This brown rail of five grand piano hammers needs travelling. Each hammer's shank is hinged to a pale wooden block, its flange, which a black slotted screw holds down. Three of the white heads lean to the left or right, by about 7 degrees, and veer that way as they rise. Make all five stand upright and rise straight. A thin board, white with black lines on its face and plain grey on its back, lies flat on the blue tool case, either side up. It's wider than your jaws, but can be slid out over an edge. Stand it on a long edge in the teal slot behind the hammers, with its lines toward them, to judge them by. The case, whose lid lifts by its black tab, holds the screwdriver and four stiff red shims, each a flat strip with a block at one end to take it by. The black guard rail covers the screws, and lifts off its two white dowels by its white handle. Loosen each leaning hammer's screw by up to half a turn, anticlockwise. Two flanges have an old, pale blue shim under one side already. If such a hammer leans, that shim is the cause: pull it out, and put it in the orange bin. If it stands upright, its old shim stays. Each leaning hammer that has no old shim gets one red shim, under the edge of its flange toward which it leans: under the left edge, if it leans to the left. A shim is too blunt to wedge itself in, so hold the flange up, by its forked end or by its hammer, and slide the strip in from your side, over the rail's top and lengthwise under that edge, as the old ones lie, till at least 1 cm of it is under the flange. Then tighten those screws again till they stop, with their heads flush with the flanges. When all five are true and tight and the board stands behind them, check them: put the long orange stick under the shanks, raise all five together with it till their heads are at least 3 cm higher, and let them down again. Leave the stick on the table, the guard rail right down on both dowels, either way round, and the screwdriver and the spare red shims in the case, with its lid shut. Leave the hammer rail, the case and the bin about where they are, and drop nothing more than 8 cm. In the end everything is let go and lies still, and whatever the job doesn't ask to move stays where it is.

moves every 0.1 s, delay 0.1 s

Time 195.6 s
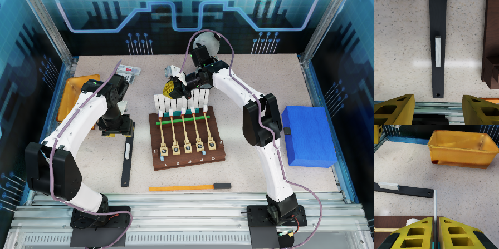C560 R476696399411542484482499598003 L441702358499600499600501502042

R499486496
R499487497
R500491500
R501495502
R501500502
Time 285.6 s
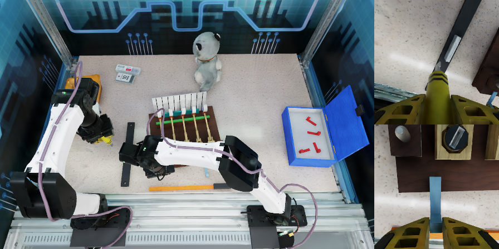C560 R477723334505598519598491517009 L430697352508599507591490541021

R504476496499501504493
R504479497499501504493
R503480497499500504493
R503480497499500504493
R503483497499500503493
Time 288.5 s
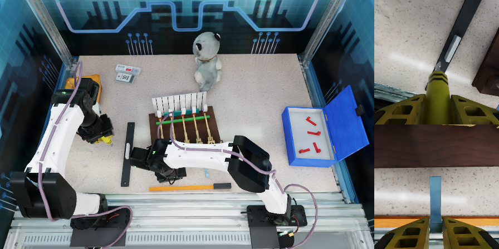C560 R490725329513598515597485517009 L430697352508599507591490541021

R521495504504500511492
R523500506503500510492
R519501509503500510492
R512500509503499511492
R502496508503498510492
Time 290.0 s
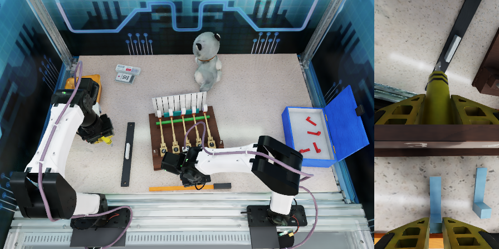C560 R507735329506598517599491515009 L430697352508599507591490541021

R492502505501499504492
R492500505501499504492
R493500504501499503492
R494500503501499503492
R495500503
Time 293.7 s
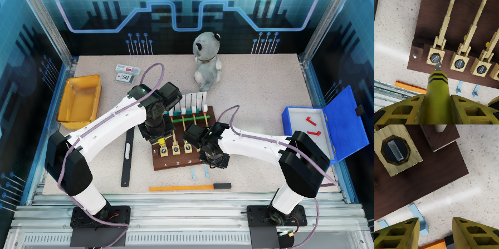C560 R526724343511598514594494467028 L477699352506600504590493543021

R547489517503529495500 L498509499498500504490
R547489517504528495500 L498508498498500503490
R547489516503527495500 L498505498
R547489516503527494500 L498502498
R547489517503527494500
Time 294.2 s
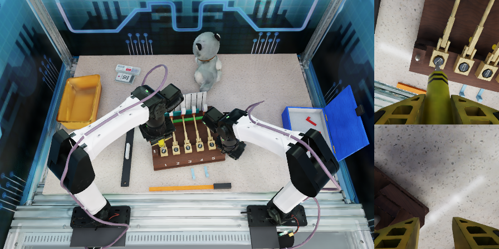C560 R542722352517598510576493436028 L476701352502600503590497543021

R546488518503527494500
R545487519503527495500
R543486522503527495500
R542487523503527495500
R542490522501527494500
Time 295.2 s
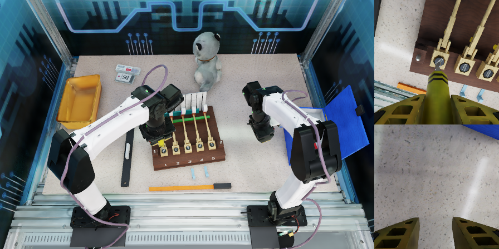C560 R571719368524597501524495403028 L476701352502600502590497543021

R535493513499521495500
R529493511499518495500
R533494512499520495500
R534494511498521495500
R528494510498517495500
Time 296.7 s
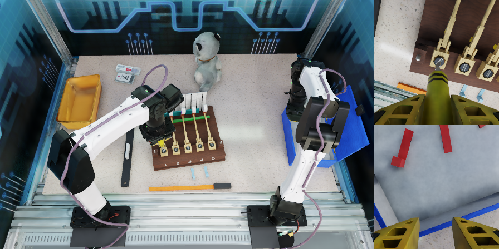C560 R607717388523597489457500409028 L476701352502600502590497543021

R523499499495516496500
R522499500496515496500
R520499498495514496500
R517499496495512497500
R514499496495510497500
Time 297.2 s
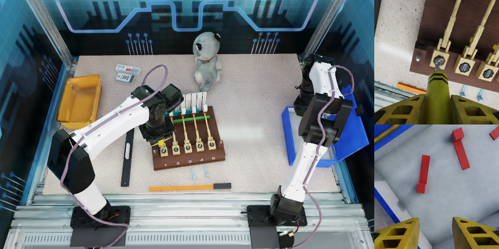C560 R616718392522597486443501418028 L476701352502600502590497543021

R512500494495509497500
R511500494495508497500
R511500495495508497500
R511500495495508497500
R510500495495507497500
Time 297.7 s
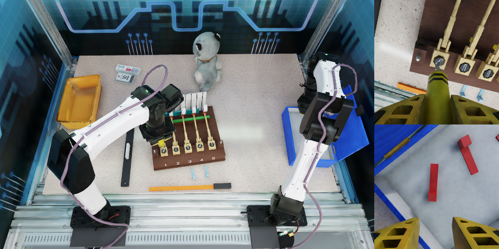C560 R620717393521597485437502423028 L476701352502600502590497543021

R507500493495505498500
R505500492494504498500
R503499492494503498500
R503500493495503498500
R503500492495503498500
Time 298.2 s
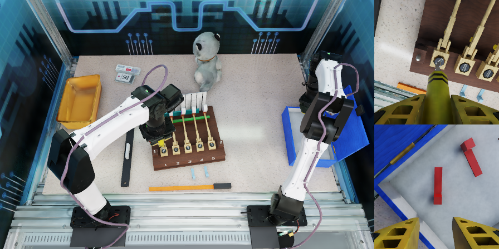C560 R621717394521597484434502424028 L476701352502600502590497543021

R503500492495503498500
R503500493496503498500
R502500495497502498500
R501500497
hold
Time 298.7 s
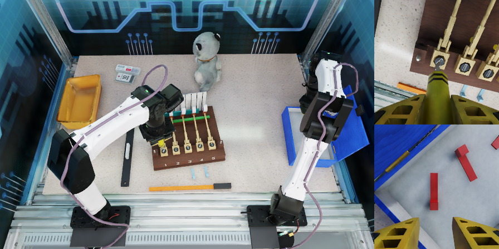C560 R622718392522596480432500426028 L476701352502600502590497543021

hold
hold
hold
R500505501500500500494 L501501499
R501511501500500500494 L502503499
R502516501 L502505499
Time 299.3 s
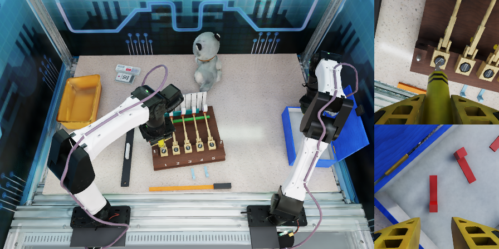C560 R622718392522595479432500427024 L476701352502600502590497543021

R502519501 L504506499
R502518501 L505505501
R503518502 L507504502
R503517503 L508504503503500498490
R502515503 L508504504503500498490
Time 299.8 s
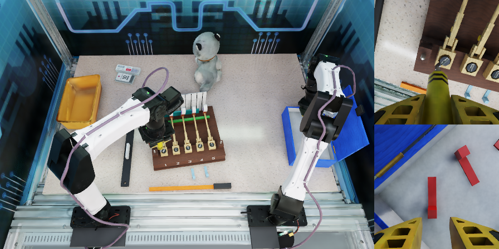C560 R622721391522595478432499427022 L475703350500600500590500543021

R502515503 L508502504503500498490
R501516502 L507500506503500498490
R501514502 L507500506503500498490
R501514501 L507500506503500498490
R502514502 L507500506503500498490
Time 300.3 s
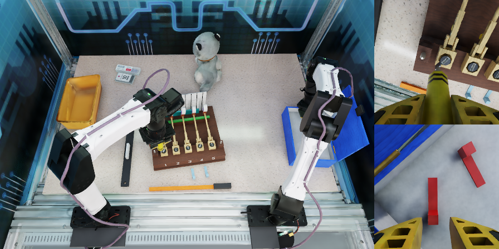C560 R623724391522595478432499427022 L476704350500600500590500543021

R501513501 L506500505503500498490
R501511502 L504500504
R501511502 L502500503
R501510502
R501510502
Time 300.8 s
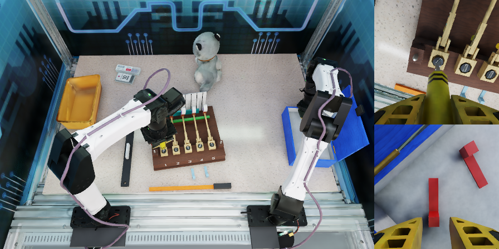C560 R623725391522595478432499427022 L477704351502600502590497543021

R501510502
R500510502
R500510502
R500509502504500499494
R500507502506500497494
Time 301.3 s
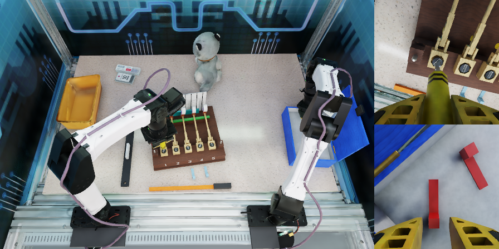C560 R623725391523595477432499427021 L477704351502600503590497543021

R500505503508500496500
R501498507512500494500
R502491511514500493500
R502491511513500493500
R503493511510500494500
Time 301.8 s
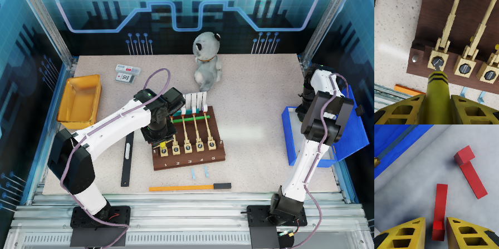C560 R623728389526595481432504427016 L477704351502600503590497543021

R503495510509500495500
R503497510508499495500
R503498511507499496500
R503498511507500496500
R503498510506500497500
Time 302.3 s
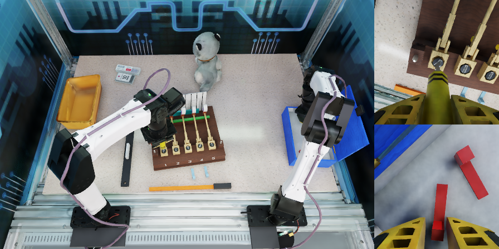C560 R623728389528594483432507427016 L477704351502600503590497543021

R503498510506500497500
R503498510506500497500
R503498510506499497500
R503498509506500497500
R503498509506500497500
R502498509506500498500
R502498509506500498500
R502498509506500498500
R501498508504500499500
R500498507503500501500
R499498506501501502500
R497497507500501503500
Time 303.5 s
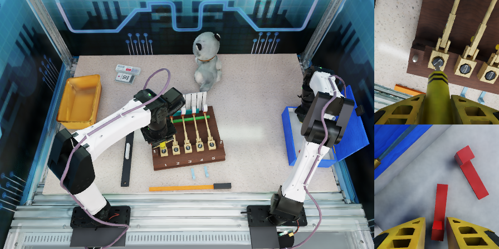C560 R623728389529594484432508427016 L477704351502600503590497543021

R496497505499502505500
R493497500497502506500
R493498500498501506500
R493498500499501505500
R493499500499501505500
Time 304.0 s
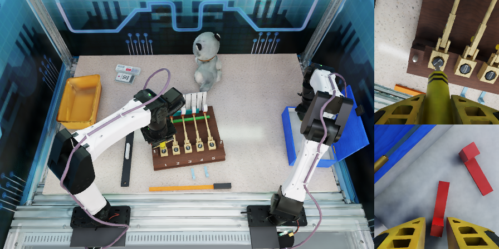C560 R623728390528594482431507428016 L477704351502600503590497543021

R493499500500501505500
R494499500500501505500
R494499500500500505500
R495499500500500504500
R496499500
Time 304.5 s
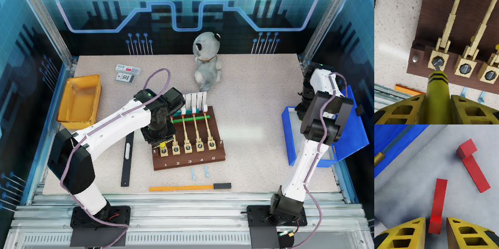C560 R622728390526595482430505429016 L477704351502600503590497543021

R498500499
hold
hold
hold
hold
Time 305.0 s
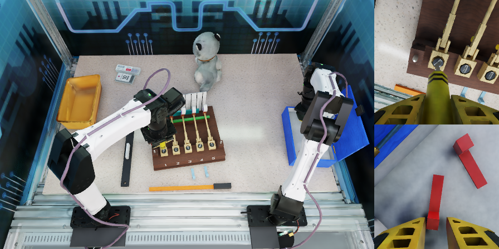C560 R621728390524595482430504429016 L477704351502600503590497543021

R501499499499500500484 L500501500
R501499499499500499484 L500502501
R501500500499500499492 L500503501
R501500499500500499492 L500504501
R501500500500500499492 L500506502
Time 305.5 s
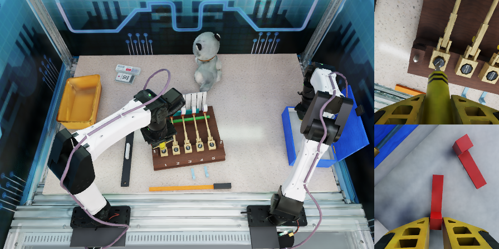C560 R621728390523595481430503429009 L477704351502600503590497543021

L501507502
R501491500 L501505502
R501483500 L501503502
R501470500 L500503501
R500461499 L500503501
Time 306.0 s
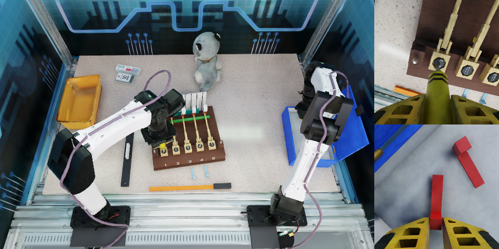C560 R622726390523595481430503429009 L477706351502600503590497543021

R493464492500493500492 L500502501
R486470485499488501492
R478477479499480501492
R473478478501475501492
R470480483504471501492
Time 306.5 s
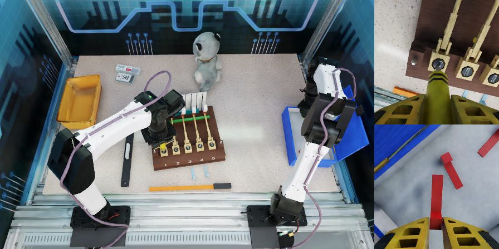C560 R619718385523595480437499423009 L477706351502600503590497543021

R472483489507470501492
R474486493508470501492
R474488493508470501492
R472489494508469501492
R471490494508469502492
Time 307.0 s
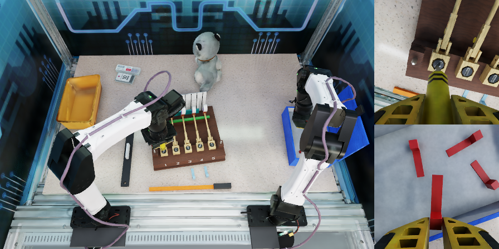C560 R608715375526596486466496406009 L477706351502600503590497543021

R471490494508469502492
R471490494508469502492
R470491493508469502492
R470491493508469502492
R470492492508469502492
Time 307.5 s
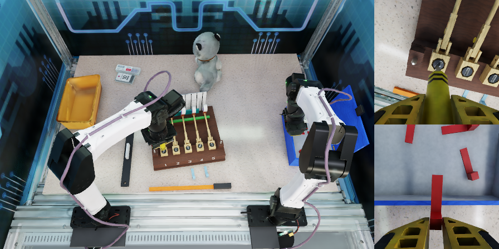C560 R597713368527596497501496400009 L477706351502600503590497543021

R470492492508469502492
R469492492508469501492
R469492492508470501492
R469493491507470501492
R471494492507471502492
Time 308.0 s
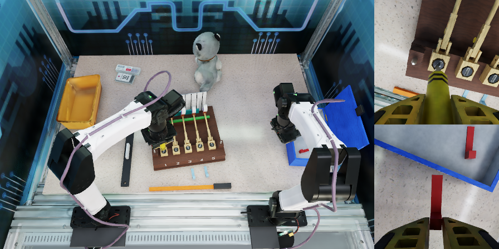C560 R587712360525597507537497407009 L477706351502600503590497543021

R478495496507478502492
R480496498507481502492
R481496499507483502492
R480497498507483502492
R483496499507485502492
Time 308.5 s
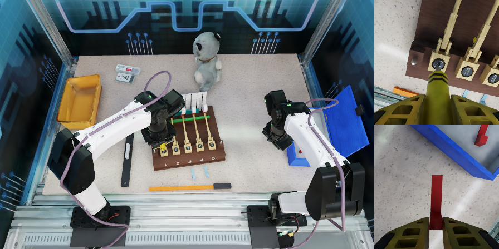C560 R580711355523596513558497419009 L477706351502600503590497543021

R486496501507489502492
R487497502506490502492
R487497501506490502492
R487498500506490502492
R487497499506490503492
